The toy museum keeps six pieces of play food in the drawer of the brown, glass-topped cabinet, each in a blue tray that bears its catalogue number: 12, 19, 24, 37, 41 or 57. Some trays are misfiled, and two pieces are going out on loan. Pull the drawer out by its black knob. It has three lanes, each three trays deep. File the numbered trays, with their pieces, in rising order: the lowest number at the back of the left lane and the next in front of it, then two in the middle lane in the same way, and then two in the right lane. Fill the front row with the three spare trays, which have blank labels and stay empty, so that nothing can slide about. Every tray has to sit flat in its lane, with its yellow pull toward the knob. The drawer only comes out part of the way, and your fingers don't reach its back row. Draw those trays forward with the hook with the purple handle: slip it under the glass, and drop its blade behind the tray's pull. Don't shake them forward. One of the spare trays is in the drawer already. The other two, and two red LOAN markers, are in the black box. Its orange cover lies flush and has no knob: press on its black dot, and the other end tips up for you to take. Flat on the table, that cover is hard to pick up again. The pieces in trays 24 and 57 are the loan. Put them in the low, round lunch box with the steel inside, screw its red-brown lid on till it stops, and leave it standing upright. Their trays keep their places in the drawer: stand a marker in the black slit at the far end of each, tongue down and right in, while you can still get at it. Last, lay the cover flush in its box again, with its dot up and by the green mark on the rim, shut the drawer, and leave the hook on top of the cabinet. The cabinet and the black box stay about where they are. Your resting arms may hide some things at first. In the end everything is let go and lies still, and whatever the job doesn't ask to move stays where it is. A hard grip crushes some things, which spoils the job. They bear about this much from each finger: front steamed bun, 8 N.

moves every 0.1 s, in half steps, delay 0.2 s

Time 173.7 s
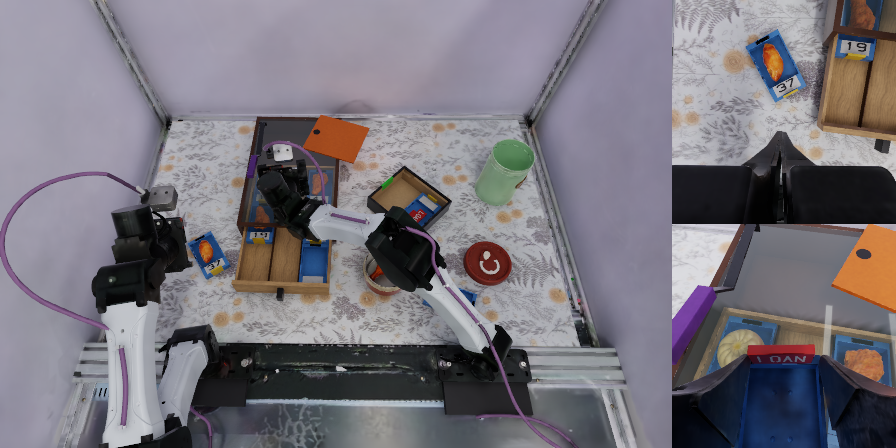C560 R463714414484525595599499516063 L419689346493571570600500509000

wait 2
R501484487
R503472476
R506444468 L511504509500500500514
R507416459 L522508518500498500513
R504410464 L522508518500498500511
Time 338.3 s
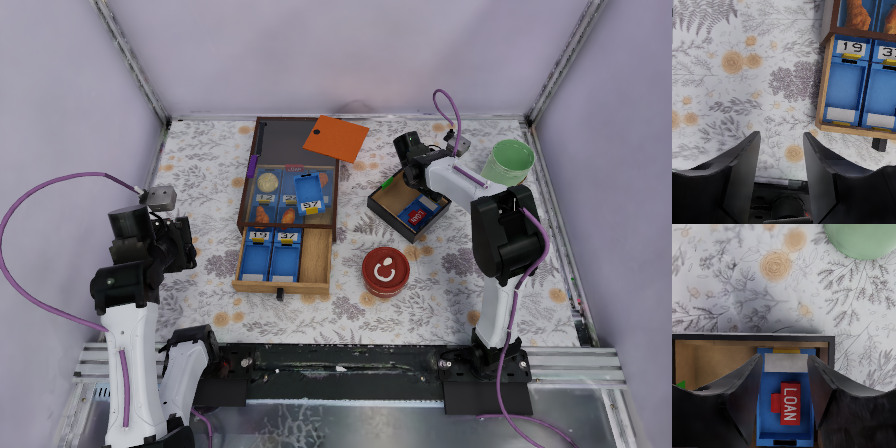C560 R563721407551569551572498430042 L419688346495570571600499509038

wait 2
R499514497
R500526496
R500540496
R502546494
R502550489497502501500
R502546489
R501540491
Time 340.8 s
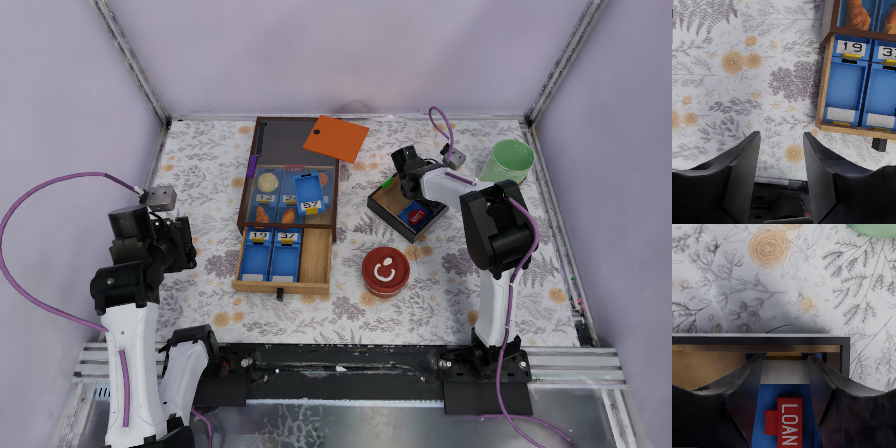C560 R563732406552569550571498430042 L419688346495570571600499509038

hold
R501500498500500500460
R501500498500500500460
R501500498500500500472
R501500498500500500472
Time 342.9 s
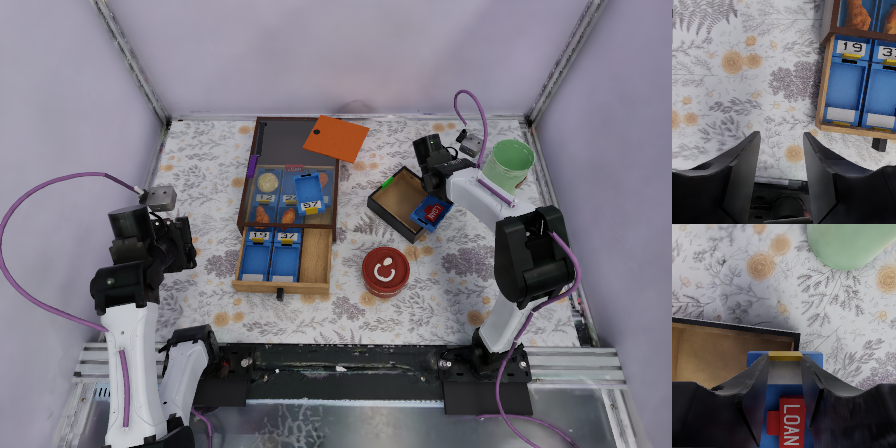C560 R569714399544570557581498441030 L419688346495570571600499509038

R506462487508430503490
R503462488510428504490
R502468485510428504490
R502470485510426504490
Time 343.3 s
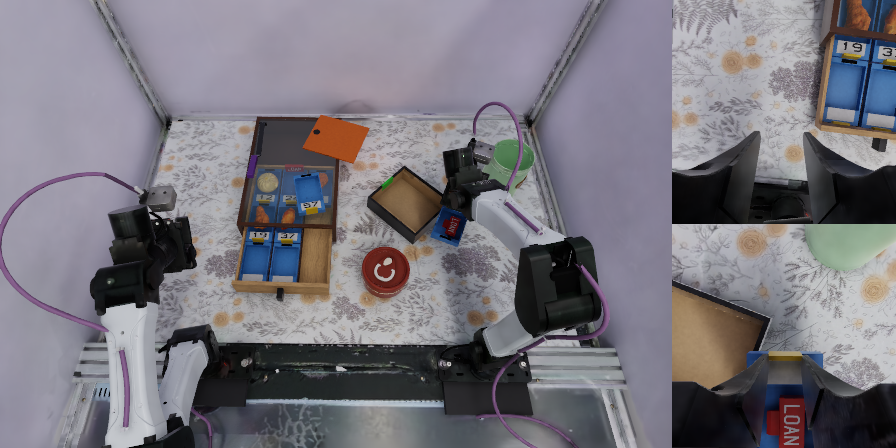C560 R575714392528573563593497463030 L419688346495570571600499509038

R500470486512426503490
R499472483512424503490
R497470482512424503490
R497470479512422503490
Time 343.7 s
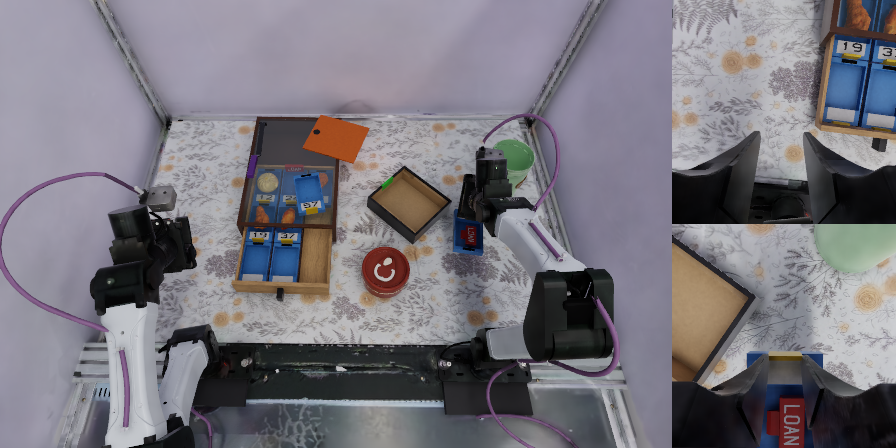C560 R580714386510574567599499487030 L419688346495570571600499509038

R496472476512422503490
R495478466510420504490
R493482462510420504490
R492484460508420505490
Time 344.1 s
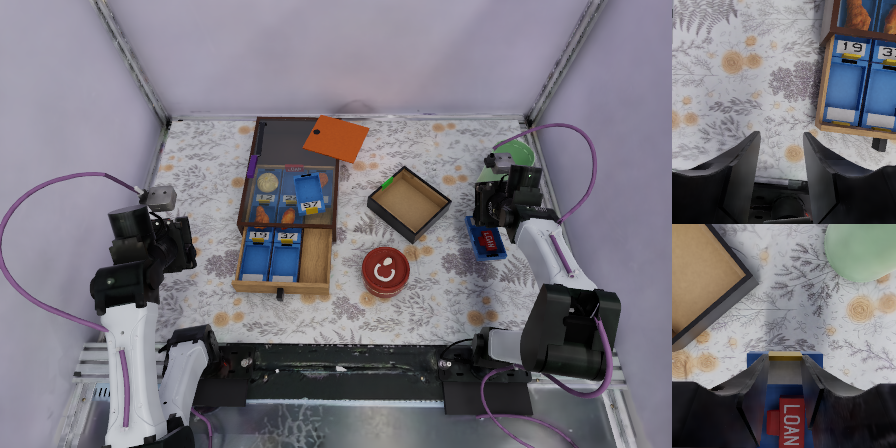C560 R586712381491573568599500514030 L419688346495570571600499509038

R491480461511420505490
R492484467513420506490
R495486471515420507490
R497498472514420509490
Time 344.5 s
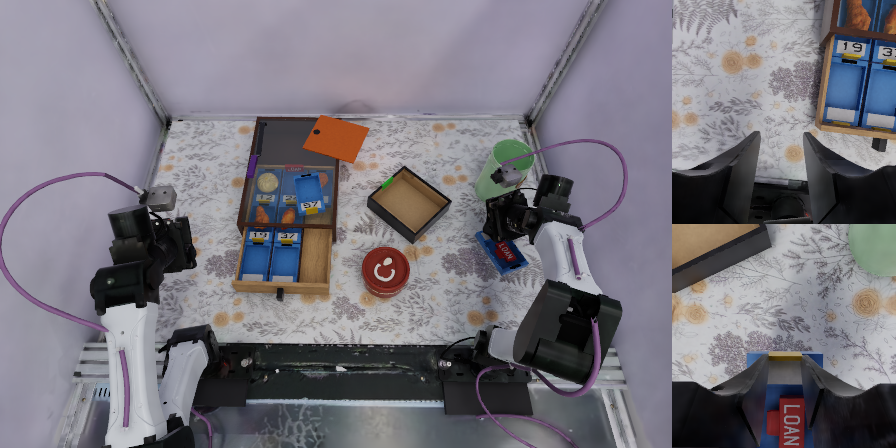C560 R590714373472575561592502540030 L419688346495570571600499509038

R496506469515422510490
R496518469517424511490
R495526471517428511490
R489512484519444512490
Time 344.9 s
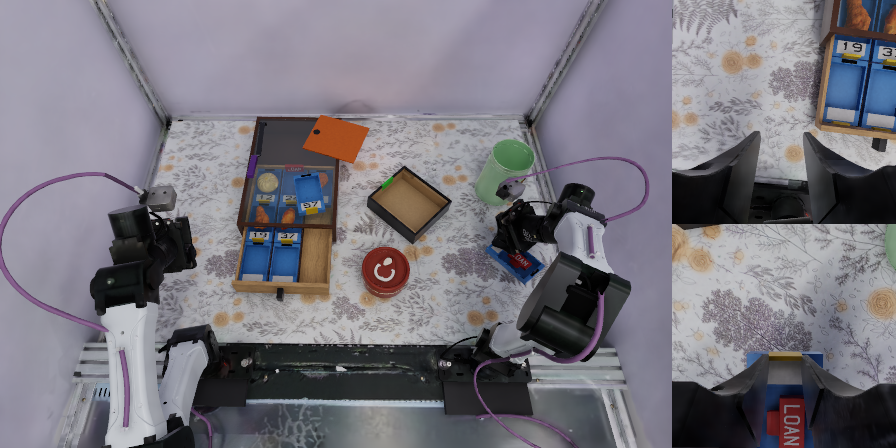C560 R594719367455575548576505565030 L419688346495570571600499509038

R485508498520458510490
R483504508521472511490
R484508514519480512490
R484512514515484514490
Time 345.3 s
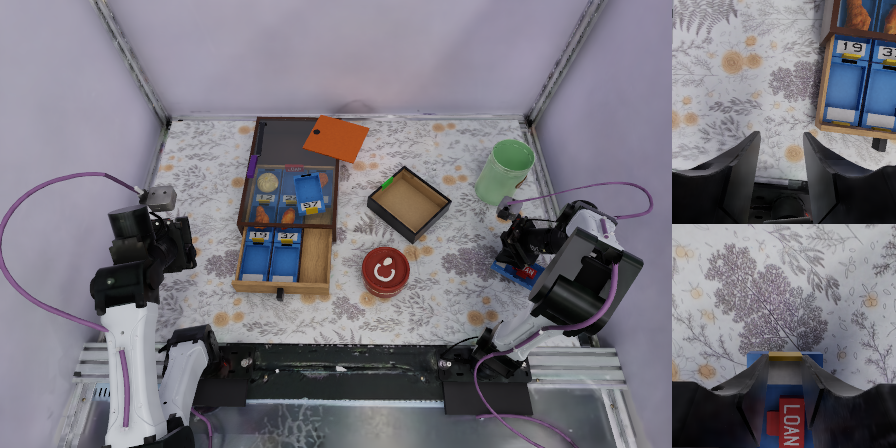C560 R596727361445575536559505581030 L419688346495570571600499509038

R483506513515488514490
R481504512513492513490
R480502513513496513490
R480504513512496515490
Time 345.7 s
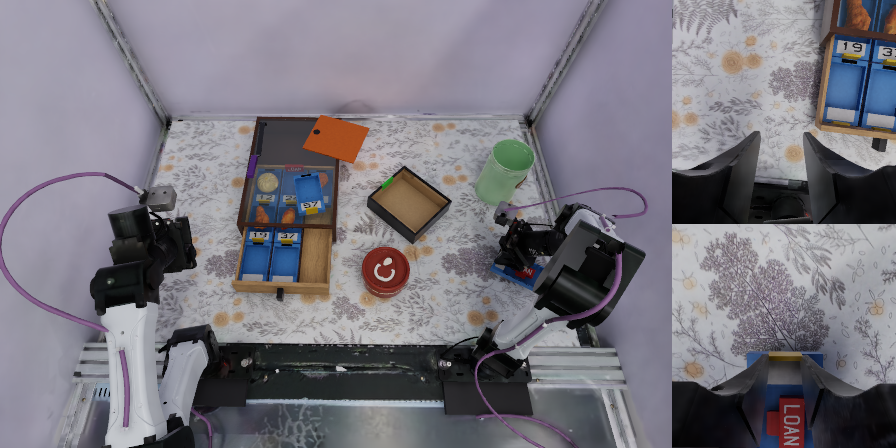C560 R597730361442575533553503585030 L419688346495570571600499509038

R482504514512498515490
R482504514511498516490
R480504513512498515490
R480498513512498515490
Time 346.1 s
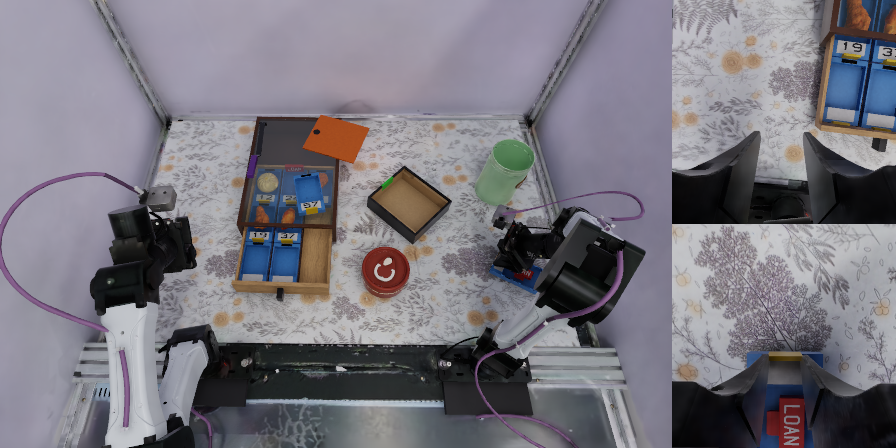C560 R597733361442575533552502585030 L419688346495570571600499509038

R480494513510498514490
R481494512509496513490
R482494510507496511490
R482494510507496511490
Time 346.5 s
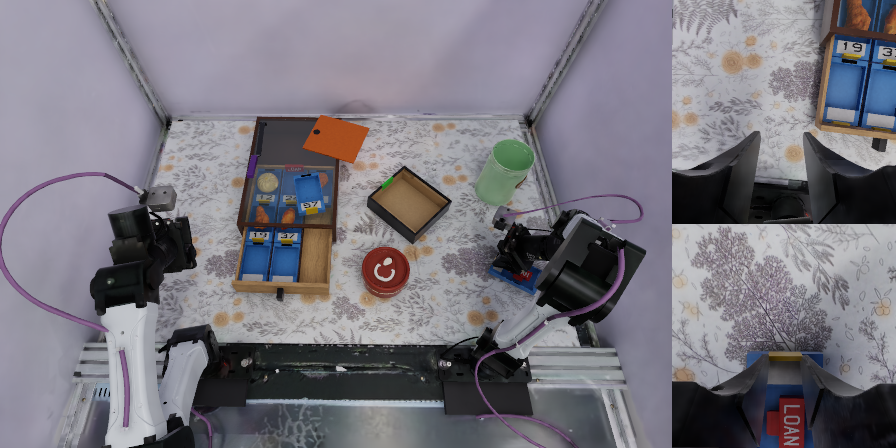C560 R597734361442573535553502585030 L419688346495570571600499509038

R484494511509496513490
R485494509507496511490
R486494508505498510490
R491494504503500507516
R494494501500500504516
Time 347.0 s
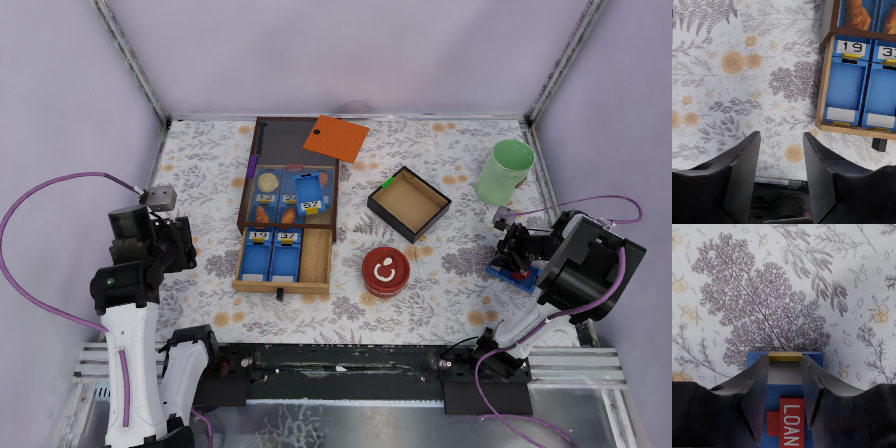C560 R596734362439571536552501585030 L419688346495570571600499509038

R496494500501500503515
R497494501
R497494501
R500494500
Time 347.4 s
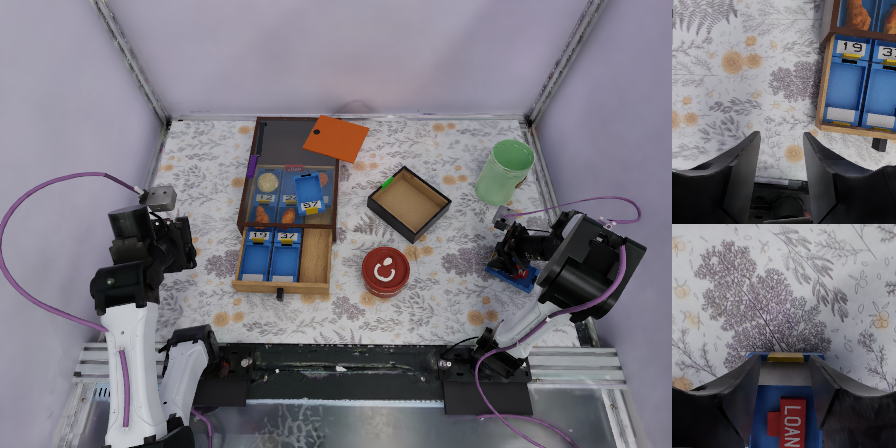C560 R595734363438569537552501585044 L419688346495570571600499509038

R500494500
R502494501
R503496502
R502496504
